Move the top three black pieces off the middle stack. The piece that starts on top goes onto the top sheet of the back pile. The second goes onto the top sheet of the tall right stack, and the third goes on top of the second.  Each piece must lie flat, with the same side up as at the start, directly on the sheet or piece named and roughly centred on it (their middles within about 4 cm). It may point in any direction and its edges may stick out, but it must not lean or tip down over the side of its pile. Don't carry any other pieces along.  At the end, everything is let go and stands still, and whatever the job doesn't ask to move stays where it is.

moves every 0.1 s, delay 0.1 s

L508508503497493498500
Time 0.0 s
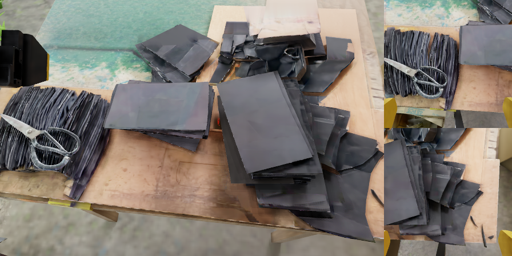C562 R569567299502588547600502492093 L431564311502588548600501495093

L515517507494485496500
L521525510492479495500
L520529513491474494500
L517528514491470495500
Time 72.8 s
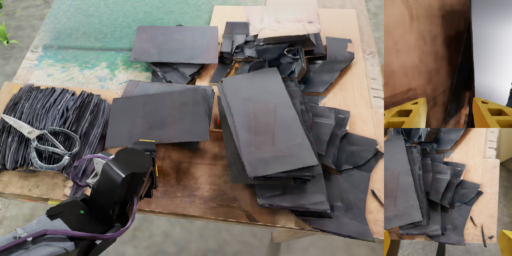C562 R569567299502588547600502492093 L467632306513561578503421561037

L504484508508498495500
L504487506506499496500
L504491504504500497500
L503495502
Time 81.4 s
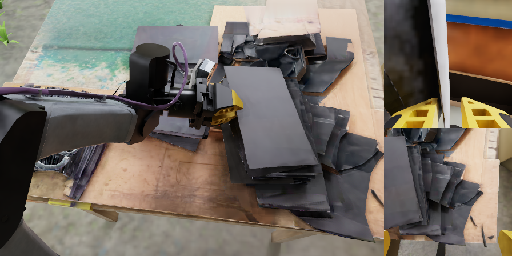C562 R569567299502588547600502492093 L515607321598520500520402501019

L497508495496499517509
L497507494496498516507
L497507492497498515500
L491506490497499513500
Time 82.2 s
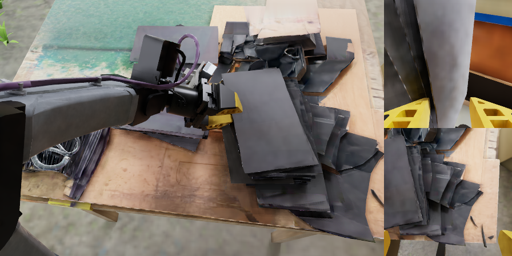C562 R569567299502588547600502492093 L513611320592539498539408504032

L472476490499499503500
L467461487498500502518
L463448484497501501518
L455444481496502501540
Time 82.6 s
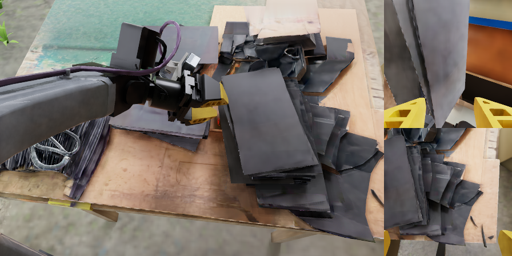C562 R569567299502588547600502492093 L505604322591541502541409503044

L449448475495503501540
L463470471492504501530
L480489469490504501510
L494500469489504500500
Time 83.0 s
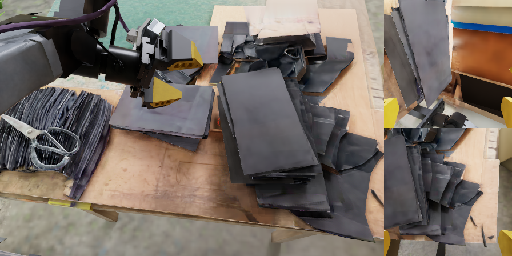C562 R569567299502588547600502492093 L491589324591541506541409499091

L500499474491504499500
L500497478493503499500
L500496480493502499500
L500497483494502499500
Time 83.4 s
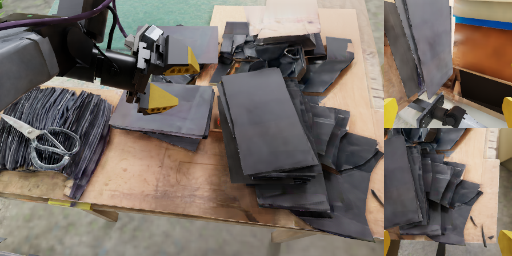C562 R569567299502588547600502492093 L490589321591542503542409502092

L500498486495501499500
L500502491495501500500
L500504495496500500500
L500504498
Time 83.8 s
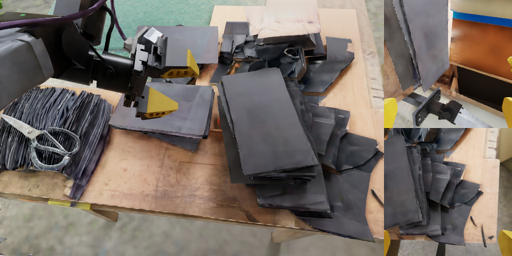C562 R569567299502588547600502492093 L490587318591541500541409504092

L500504500
L500502501
hold
hold
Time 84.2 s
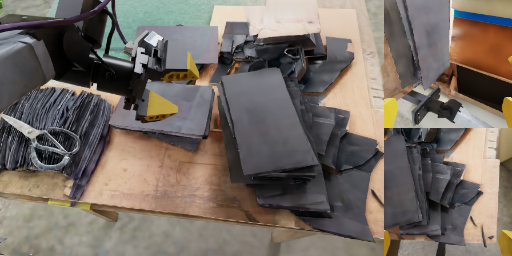C562 R569567299502588547600502492093 L490588317591541499541409505092

hold
hold
hold
hold
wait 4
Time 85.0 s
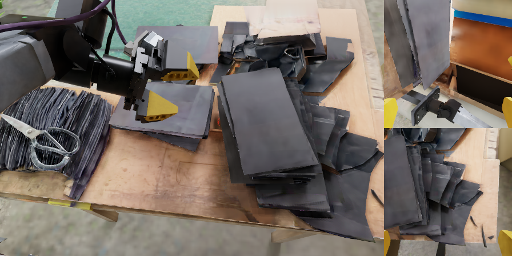C562 R569567299502588547600502492093 L490588317591541499541409506092

hold
hold
hold
hold
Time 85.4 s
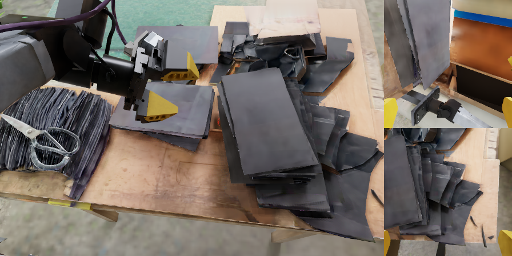C562 R569567299502588547600502492093 L490588317591541499541409506092

done
